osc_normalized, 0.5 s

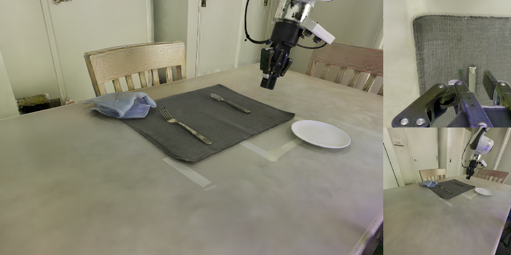R 593 -129 92, -2 31 -95, 2 95 31, 30. Camera 199 512 330, 65 -59 -48, -65 -76 5

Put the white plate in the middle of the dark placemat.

[-0.726, -0.321, -0.036, 0.431, -0.015, -0.018, 0.33]
